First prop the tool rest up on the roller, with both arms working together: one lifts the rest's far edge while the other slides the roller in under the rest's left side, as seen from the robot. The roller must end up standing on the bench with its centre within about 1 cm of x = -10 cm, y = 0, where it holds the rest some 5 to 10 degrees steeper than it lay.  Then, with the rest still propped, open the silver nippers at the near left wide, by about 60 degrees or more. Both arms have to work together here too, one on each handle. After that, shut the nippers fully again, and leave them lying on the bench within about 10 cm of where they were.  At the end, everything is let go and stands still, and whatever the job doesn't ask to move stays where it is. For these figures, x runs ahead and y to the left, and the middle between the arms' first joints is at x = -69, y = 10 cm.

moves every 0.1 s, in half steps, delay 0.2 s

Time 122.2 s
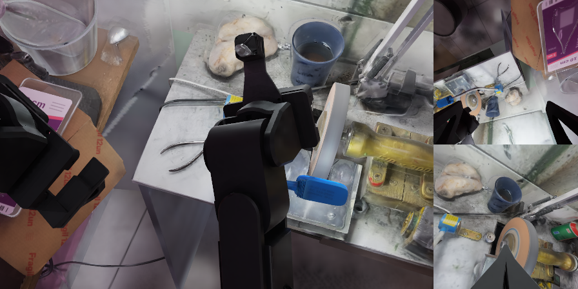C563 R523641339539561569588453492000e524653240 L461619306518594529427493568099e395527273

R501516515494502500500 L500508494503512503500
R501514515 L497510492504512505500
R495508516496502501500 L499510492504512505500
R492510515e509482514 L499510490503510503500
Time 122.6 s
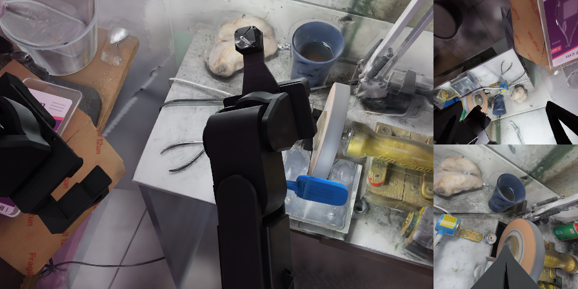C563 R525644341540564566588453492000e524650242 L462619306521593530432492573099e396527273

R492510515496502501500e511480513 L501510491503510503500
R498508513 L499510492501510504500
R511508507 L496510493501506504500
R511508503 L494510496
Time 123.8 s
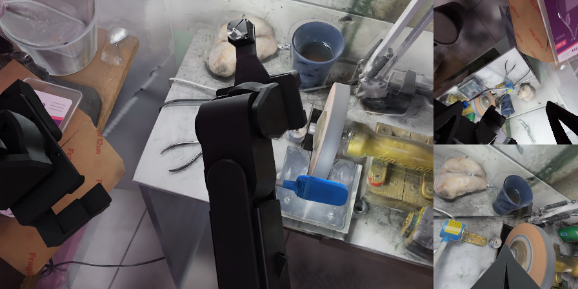C563 R522646344540565564588453492000e525647245 L463621305522593530439489579099e397526274

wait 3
Re525486504
Re551468506
R504498499e565454510
Re558450510
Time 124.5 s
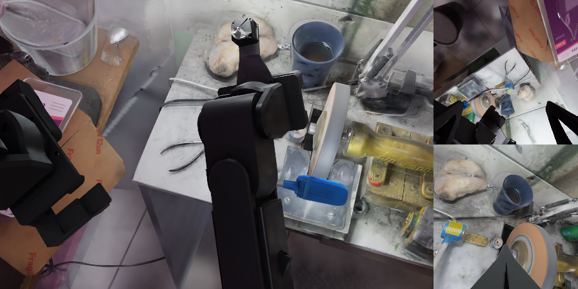C563 R523646345540565564589454491000e528645245 L463621305522593530439489579099e397526274

R493504498e557444513
R499508496e559434514
R511506494e562426515
R511506494e556420517
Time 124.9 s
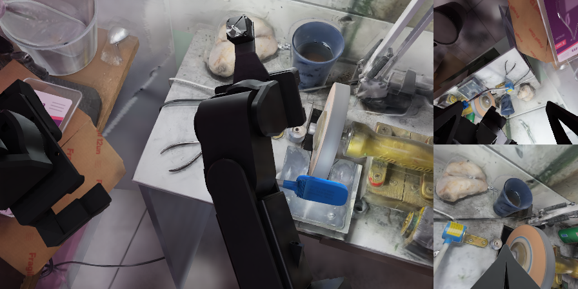C563 R522645345539565565588454492000e537638247 L463621305522593530439489579099e397526274

R507508496e548414518
R504508494e541410520
R511508494e534408520
R513508494e528406520
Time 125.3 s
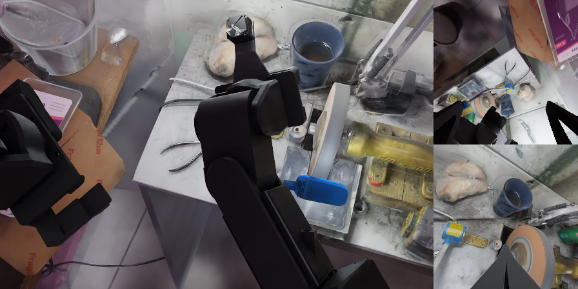C563 R522645345539565565588454493000e544626250 L463621305522593530439489579099e397526274

R515508493e520404521
R515506493e513402521
R516506492e504400520
R517506494497506499500e496400520
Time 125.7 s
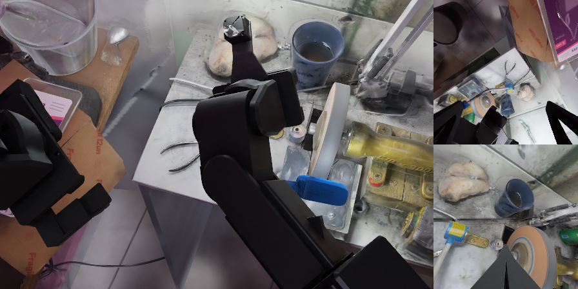C563 R521645345539565565589454494000e548610253 L463621305522593530439489579099e397526274

R519506494497506499500e488402521
R519504494497506499500e481402519
R519504494e475398519
R517502494e465392520
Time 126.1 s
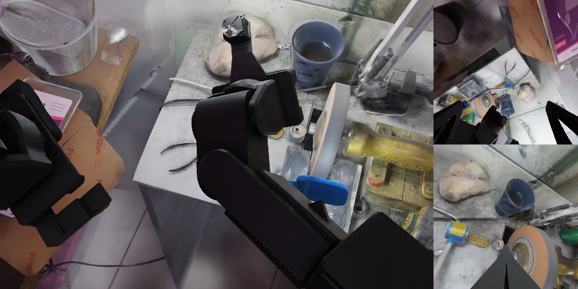C563 R521645345538566565589454494000e547597256 L463621305522593530439489579099e397526274

R513498496e453390522
R511496496e444390521
Re445410518
R503504495
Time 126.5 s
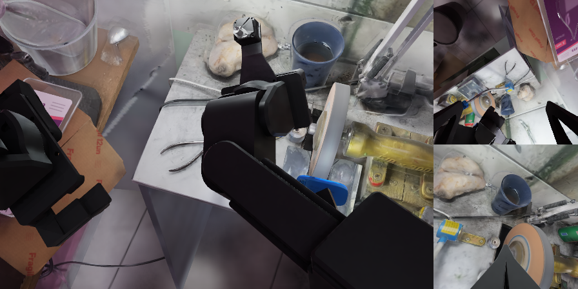C563 R524646345540566564589454493000e545588258 L463621305522593530439489579099e397526274

R513500496
R516500499e477454506
R514500497e477454506
R513492500
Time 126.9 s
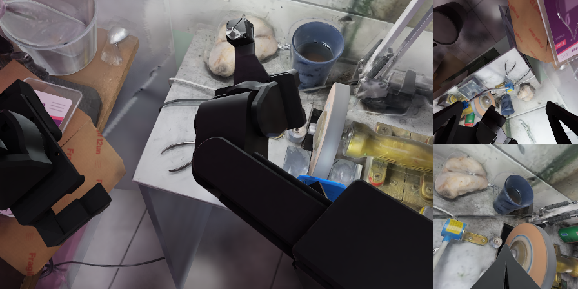C563 R522647344539567563589454494000e541582259 L463621305522593530439489579099e397526274

R508494499
R511502496
R509502497
R504498499
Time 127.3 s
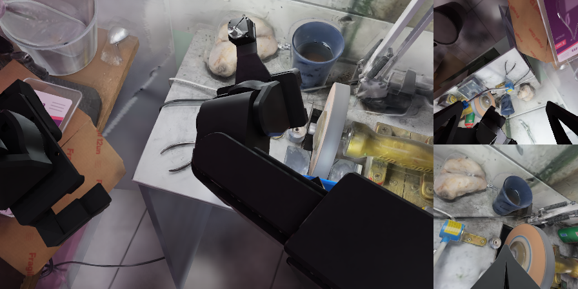C563 R523646345540566564588453493000e539579260 L463621305522593530439489579099e397526274

hold
hold
R504502499
hold
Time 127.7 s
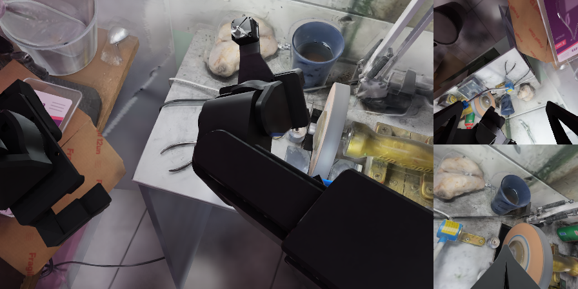C563 R523646345540566564588453492000e539577260 L463621305522593530439489579099e397526274

hold
hold
hold
hold
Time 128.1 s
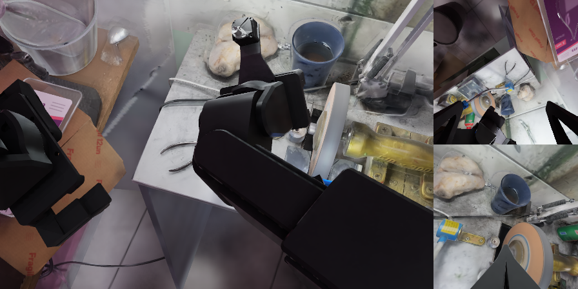C563 R523646344540566563588454492000e538577260 L463621305522593530439489579099e397526274

R505514503497510505500 L509504497504516501500
R510528505493522511500 L520508496509532501500
R510536511490528514500 L520516489509536501500
R508546510490528514500 L520520489509536501500
R510544509490528514500 L518528485508536504500
R512542511490528514500 L516534486508536504500
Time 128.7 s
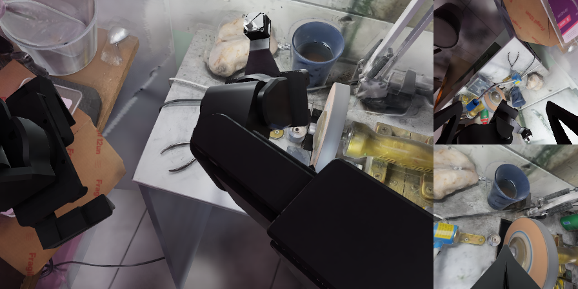C563 R525649345544571554589458482000e535580262 L467620305529590533457482588099e397527274

R515538512492526513500 L515536487505536503500
R514538510491526511500 L513538487505534503500
R515538506492522509500 L511542494507534502500
R513536506494520506500e471542508 L511544494509534501500
